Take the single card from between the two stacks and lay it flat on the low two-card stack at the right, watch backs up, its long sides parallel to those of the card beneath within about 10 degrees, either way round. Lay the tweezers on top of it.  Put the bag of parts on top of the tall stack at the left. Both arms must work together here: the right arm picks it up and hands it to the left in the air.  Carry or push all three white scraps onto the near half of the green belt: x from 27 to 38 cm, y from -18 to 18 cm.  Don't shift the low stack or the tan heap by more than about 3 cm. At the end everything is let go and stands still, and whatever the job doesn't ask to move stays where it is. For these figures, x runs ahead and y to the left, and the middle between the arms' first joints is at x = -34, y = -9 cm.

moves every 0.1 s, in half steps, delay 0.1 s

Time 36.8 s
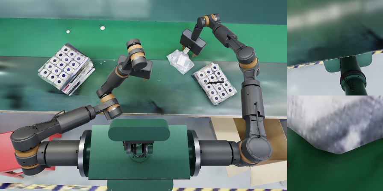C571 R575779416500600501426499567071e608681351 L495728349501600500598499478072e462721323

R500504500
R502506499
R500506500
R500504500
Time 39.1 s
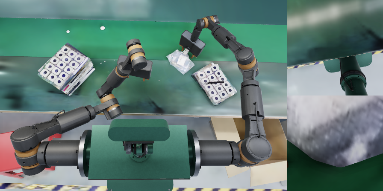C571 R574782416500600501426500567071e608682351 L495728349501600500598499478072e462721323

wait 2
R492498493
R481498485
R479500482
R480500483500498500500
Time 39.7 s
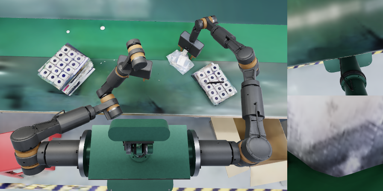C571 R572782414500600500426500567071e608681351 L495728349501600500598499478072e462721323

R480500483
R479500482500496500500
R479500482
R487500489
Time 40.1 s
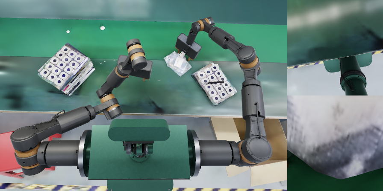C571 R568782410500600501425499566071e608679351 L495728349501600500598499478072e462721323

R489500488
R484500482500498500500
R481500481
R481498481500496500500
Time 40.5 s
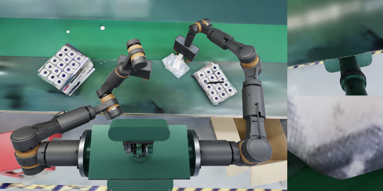C571 R565782407500600501424499565071e608677350 L495728349501600500598499478072e462721323

R482498478
R483500480
R481500481500498500500
R488500486
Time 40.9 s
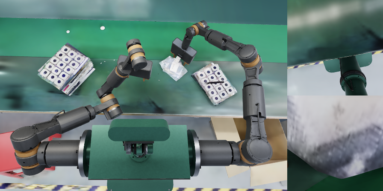C571 R560782403500600500423499564071e607676350 L495728349501600500598499478072e462721323

R491500487500498500500
R486500482500496500500
R483500477
R485500476
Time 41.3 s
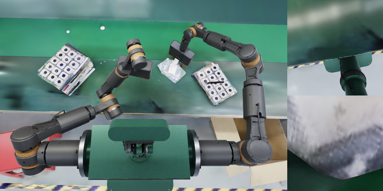C571 R558782399500600501422499562071e607674350 L495728349501600500598499478072e462721323

R485498476500496500500
R483498477
R483500477
R491500487
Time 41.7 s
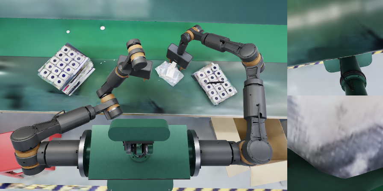C571 R554781394499600500421499561071e606672349 L495728349501600500598499478072e462721323

R492500484500496500500
R489500479
R487500475
R487500475500496500500
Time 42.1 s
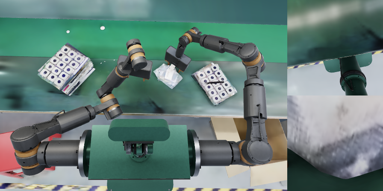C571 R552782390499600500420499560071e605670349 L495728349501600500598499478072e462721323

R487498475
R488498477
R487500475500498500500
R492500484
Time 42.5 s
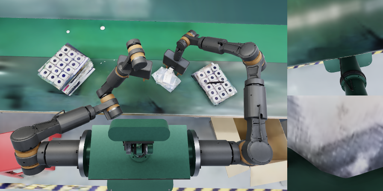C571 R549781384499600500419499558071e605668348 L495728349501600500598499478072e462721323

R494498485500498500500
R492500477500496500500
R491500473
R491498473
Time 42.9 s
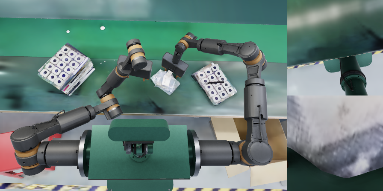C571 R547781380499600500418499557071e604667348 L495728349501600500598499478072e462721323

R491498473500496500500
R491500475
R491500475
R493500483
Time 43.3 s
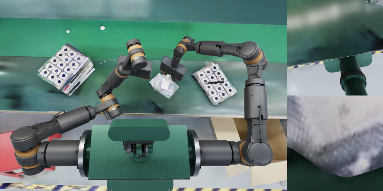C571 R545781374499600500417499555071e603665347 L495728349501600500598499478072e462721323

R495500482500496500500
R495500478
R493498474
R495498473500498500500
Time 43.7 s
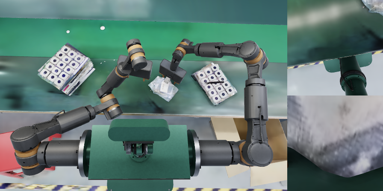C571 R543781370499600500416499554071e602663347 L495728349501600500598499478072e462721323

R495500473500496500500
R495500473
R492500472499496498500
R495500482
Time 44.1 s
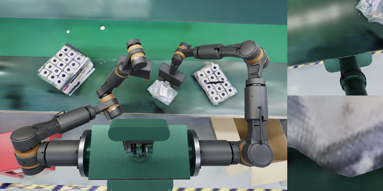C571 R542781364499600500415499552071e601661346 L495728349501600500598499478072e462721323

R498498483
R499498476
R497500472500496500500
R497500472
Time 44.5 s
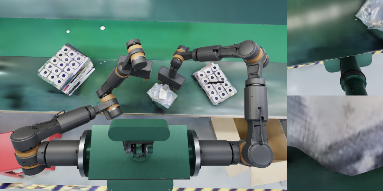C571 R541781359500600500414500551071e599659345 L495728349501600500598499478072e462721323

R497500472
R500500473500498500500
R499500471500496500500
R500498482
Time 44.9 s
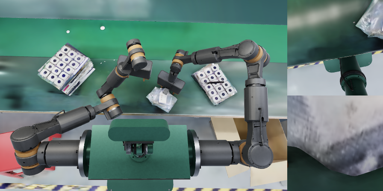C571 R541781353500600500413500549071e598657344 L495728349501600500598499478072e462721323

R500498482
R500500475500498500500
R501500472
R501500472500496500500
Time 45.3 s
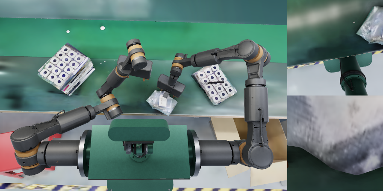C571 R541781349500600500412500548071e597655343 L495728349501600500598499478072e462721323

R501500472
R502498474
R501498472500496500500
R500500482
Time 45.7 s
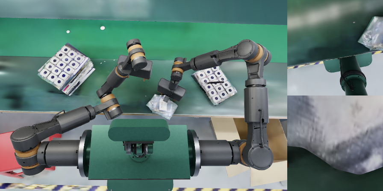C571 R541781343500600500411500546071e595653342 L495728349501600500598499478072e462721323

R504466503
R507430514
R488420481
R471424445
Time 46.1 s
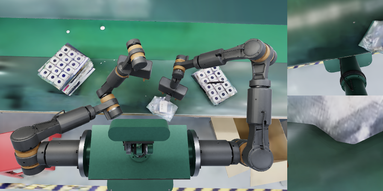C571 R542772341500600500411500545071e598647339 L495728349501600500598499478072e462721323

R465422433
R466424434
R467422432
R466424434
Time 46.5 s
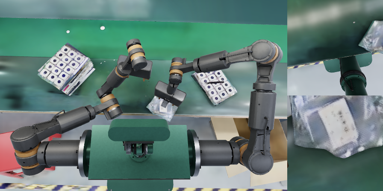C571 R535755327500600500411500546071e595635330 L495728349501600500598499478072e462721323

R466424434
R466424434
R481458465
R495492494e495488487
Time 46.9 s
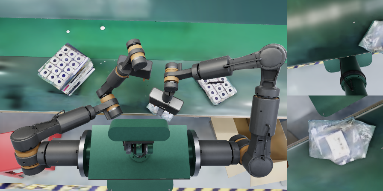C571 R528740314499600500411500545071e593625321 L495728349501600500598499478072e462721323

Re496494493
hold
hold
hold
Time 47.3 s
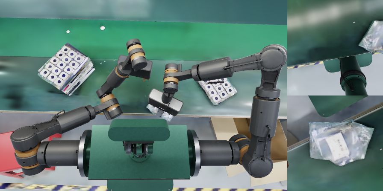C571 R527739313500600500411500545071e592624319 L495728349501600500598499478072e462721323

R505502497497504499500e503500501
R515506490488518499500e516508510
R527514479477536499500e534518523
R537518467465552498500e548528531
R543518457455566496500e564536536
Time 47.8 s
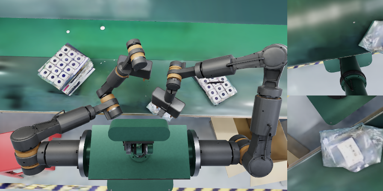C571 R531741310499599487422507562071e597627322 L495728349501600500598499478072e462721323

R542518451448576491500e572546539
R536512447440584489500e579556540
R529506448431592484500e592566538
R521502458425598478500e594572530
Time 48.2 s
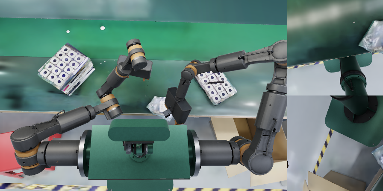C571 R540744298486586450471544585071e613637330 L495728349501600500598499478072e462721323

R513500468423598473500e594576521
R509498482420594472500e594578512
R505500497417592471500e591578502
R508508511418586468500e587574493
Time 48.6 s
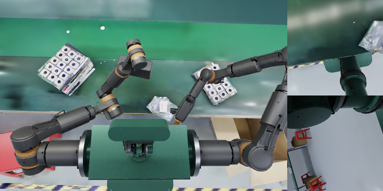C571 R542743293453553430537584539071e633653334 L495728349501600500598499478072e462721323

R512516519419578470500e579570488
R515522524425568474500e568560483
R518528526435560475500e559550478
R519526519446548479500e547540478
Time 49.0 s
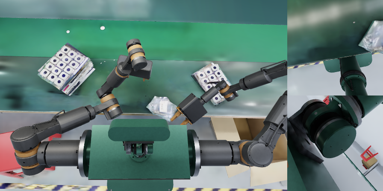C571 R544747297423528442556574461071e648667332 L495728349501600500598499478072e462721323

R518522513460532485500e534528482
R511514508478518493500e518518491
R504506503492506497500e507508496
hold
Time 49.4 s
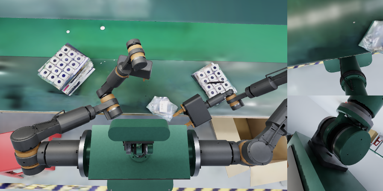C571 R547751300414522454550555433071e655672329 L495728349501600500598499478072e462721323

hold
hold
hold
R498498496494502501500e501506502
R494496489475508500500e496518509
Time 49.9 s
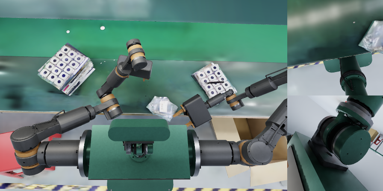C571 R547751299414522453550554433071e655674329 L495728349501600500598499478072e462721323

R489492483449512497500e485532519
R484492483428516497500e478548527
R482494487412520496500e471564531
R485502497400524494500e467576531
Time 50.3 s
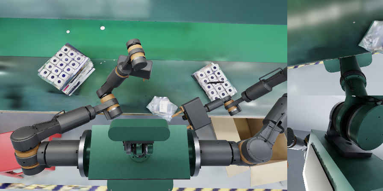C571 R544748297409503459541518411071e652682333 L495728349501600500598499478072e462721323

R486516507393526493500e463584528
R491534518390528492500e460594523
R500552525393530493500e461596516
R509570522397532493500e459602508
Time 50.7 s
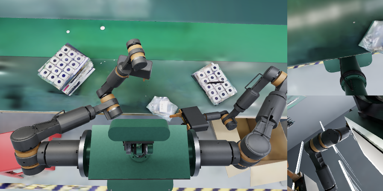C571 R541753301402483487520441422071e644700339 L495728349501600500598499478072e462721323

R517580520406532493500e460596501
R523586509416530494500e461592495
R528582501429528494500e466582491
R528570497445522495500e472564490
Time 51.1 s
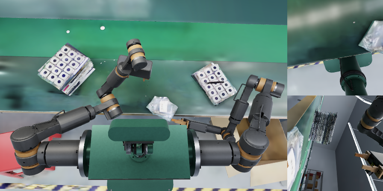C571 R546770306403491522503403474070e636719339 L495728349501600500598499478072e462721323

R521552493461516498500e481548490
R513528495479510499500e489528492
R505510497493504499500e496510497
hold
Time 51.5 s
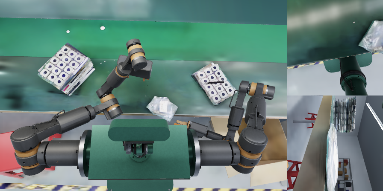C571 R550779306406500534500400499070e632729337 L495728349501600500598499478072e462721323

hold
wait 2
R470502520e481494510
R413502554e445482529
R404496559e440480532
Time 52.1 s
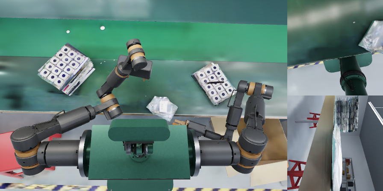C571 R545781309406501534499400501070e630729338 L495728349501600500598499478072e462721323

R448490530e468486517
R488496504
hold
hold
